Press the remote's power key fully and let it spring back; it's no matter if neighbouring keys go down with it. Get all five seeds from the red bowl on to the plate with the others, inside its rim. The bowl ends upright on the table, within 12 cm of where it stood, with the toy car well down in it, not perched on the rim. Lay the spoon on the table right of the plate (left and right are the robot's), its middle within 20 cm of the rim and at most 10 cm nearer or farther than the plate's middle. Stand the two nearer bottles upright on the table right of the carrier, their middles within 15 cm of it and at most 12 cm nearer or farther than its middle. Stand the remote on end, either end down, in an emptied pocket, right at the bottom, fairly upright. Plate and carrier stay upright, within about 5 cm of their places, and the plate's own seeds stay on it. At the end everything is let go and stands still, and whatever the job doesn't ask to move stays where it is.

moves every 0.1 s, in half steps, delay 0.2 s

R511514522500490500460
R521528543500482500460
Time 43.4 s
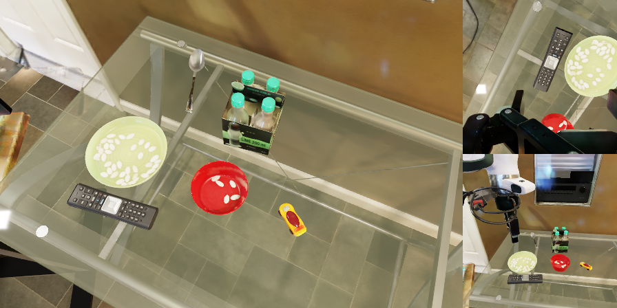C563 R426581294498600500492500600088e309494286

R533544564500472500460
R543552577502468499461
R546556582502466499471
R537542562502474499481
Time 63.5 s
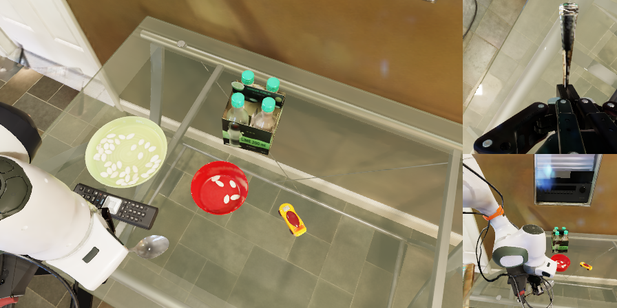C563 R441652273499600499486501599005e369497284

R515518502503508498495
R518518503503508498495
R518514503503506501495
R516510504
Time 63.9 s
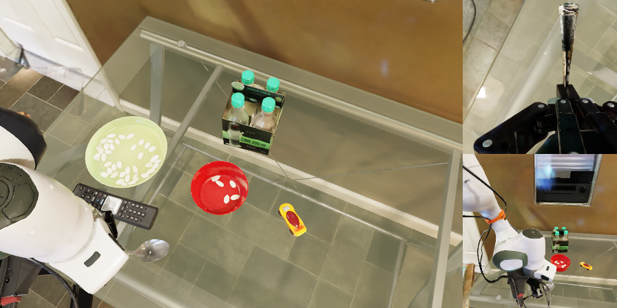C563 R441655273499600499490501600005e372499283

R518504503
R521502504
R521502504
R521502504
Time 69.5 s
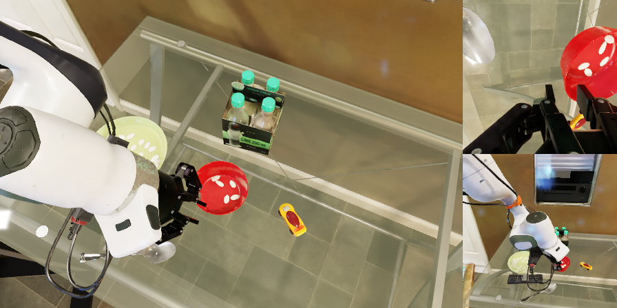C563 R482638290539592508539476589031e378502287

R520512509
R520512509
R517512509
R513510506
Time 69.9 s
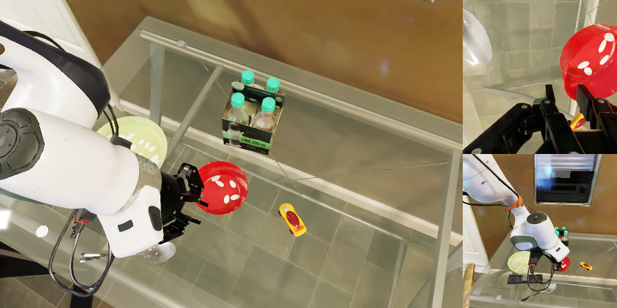C563 R483638290539592508540475588031e379502287

R507506503
hold
hold
R497496499
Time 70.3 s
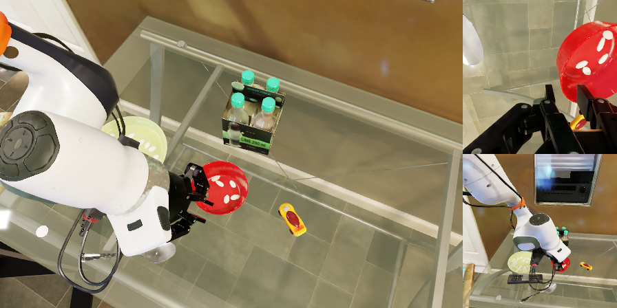C563 R485640291539592509542474587031e381504287

R497496499
R497496499
R497496499
R497496499
R497496499
R497496499
R497496499
R498512504
R498528508
R499540510
R500552507
R500552504
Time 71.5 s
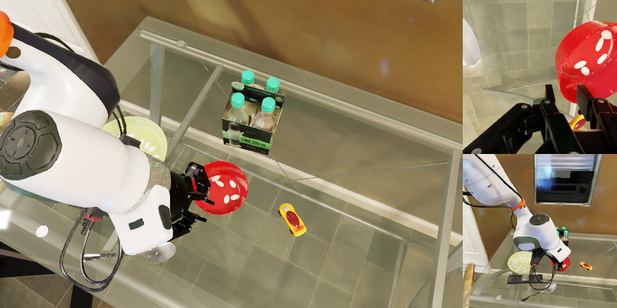C563 R485641292540591509541474587031e382504287

R504548502
R507536503
R509528504
R511520503
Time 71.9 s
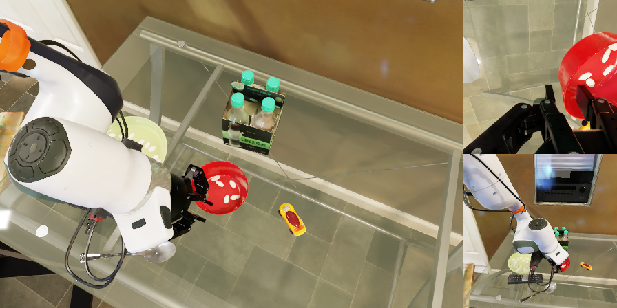C563 R484646293539592508542474587031e385507286

R510516501
R509512499
R508512498
R508512498499500498470
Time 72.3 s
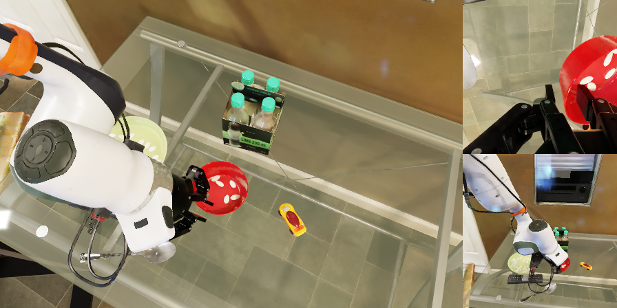C563 R485648294539592508542474587031e387508286

R506512499499500498470
R507512500500498500473
R504510500498498501483
R504506500498498501493
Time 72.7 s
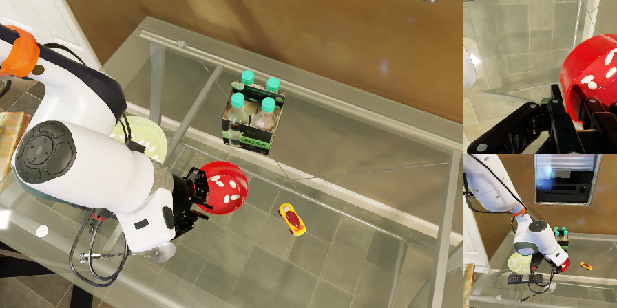C563 R485648293540591508542474587013e387508286

R501504497
R497504499
R496504498
R495504499
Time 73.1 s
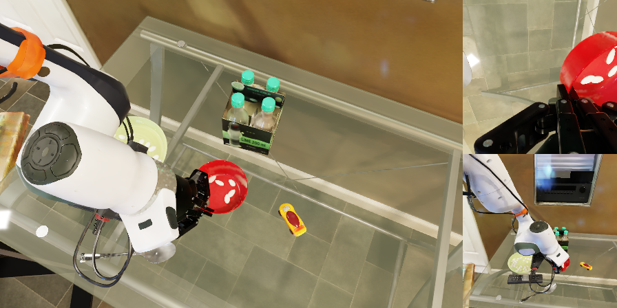C563 R486649294540591508541474587004e388509286

R495504499
R496504500
R495504499
R495488499
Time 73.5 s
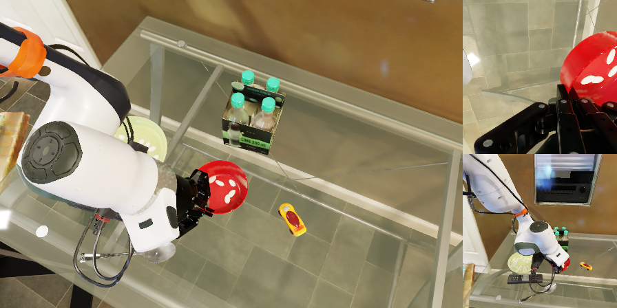C563 R486649293540591508541474588004e388509286

R495472499
R494452501
R495434503
R497434507
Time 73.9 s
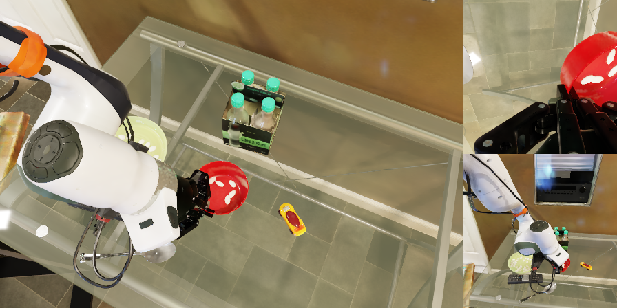C563 R486649293539592507541476588004e387509287

R496442509
R493456511
R489470509
R488474507
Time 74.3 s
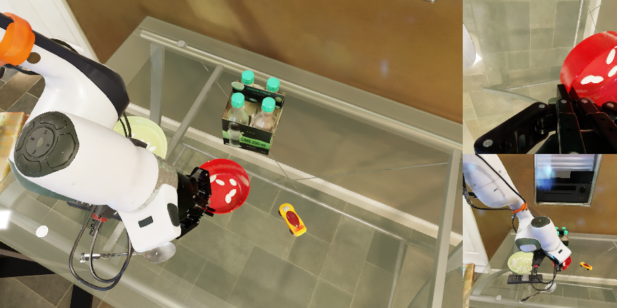C563 R487644292539592507540476588004e385506289

R488476507
R488476507
R490480506
R493488504
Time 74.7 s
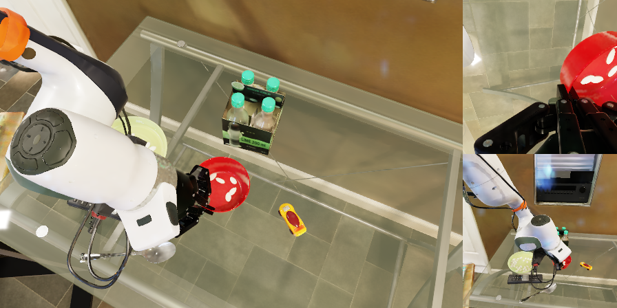C563 R487642293539592508541475588004e383505289

R496496500
hold
R502506499
R504504500
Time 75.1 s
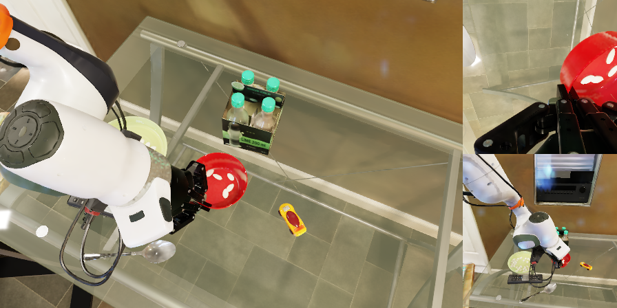C563 R485640294539592508541475587004e381504289

R506504499
R506504499
R506504499
R506504499
R506504499
R506504499
R487494505504502507496
R469482514506506515496
R444470524511506526496
R426454532514506531496
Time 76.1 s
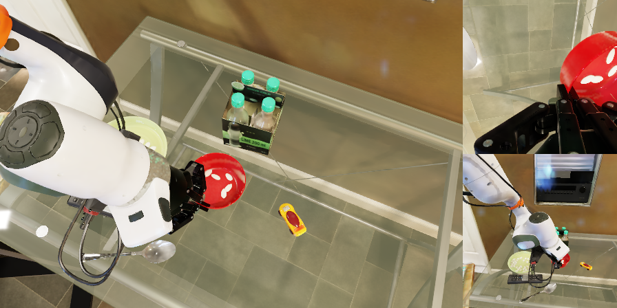C563 R484640294537592508542475587004e380503289

R427448534512504528496
R417450536511504531496
R406458537512502535496
R408468534511502531496
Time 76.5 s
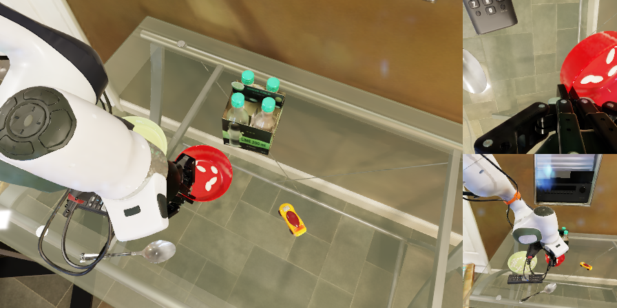C563 R476637298523596513548477585004e375500290

R407472535511502533496
R401476538509502534496
R409478535510502532496
R410478537508504533496
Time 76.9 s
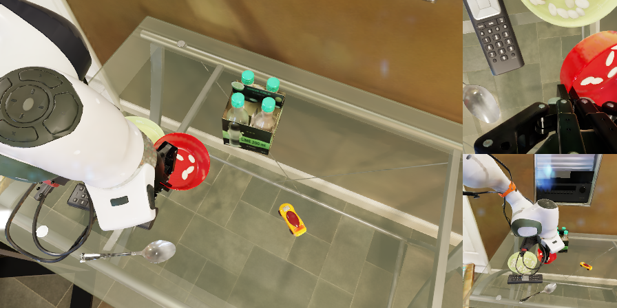C563 R464634302506598519553481583004e368497289

R407478539509506534496
R417478536509506530496
R416478539510510532496
R412476541510514536496
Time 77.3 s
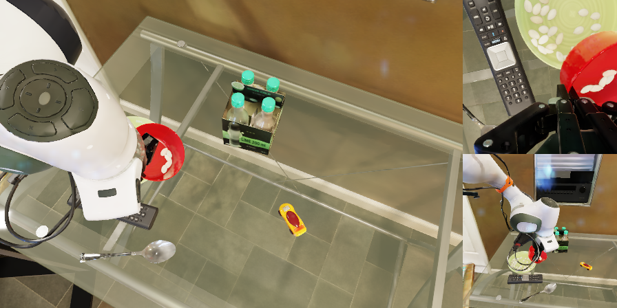C563 R453633307490597522556487582004e365496289

R428478539509514530496
R429478545512516532496
R425478550514518536496
R422478553516522542496
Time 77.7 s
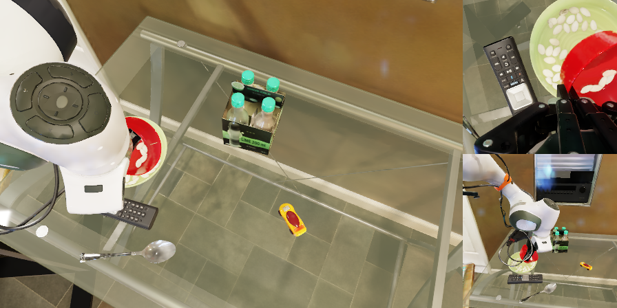C563 R440631311473593526562496578004e364495289

R427478553515522545496
R439480550516524546496
R452486545517524548496
R468496540517524548496
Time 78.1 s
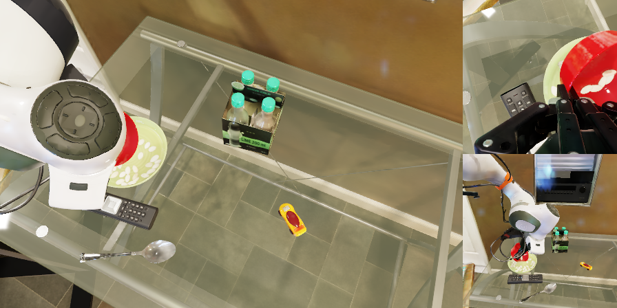C563 R427629316457584534569507572004e364495289

R481504535518524550496
R497510530516524551496
R509512527516524551496
R525514522516524551496
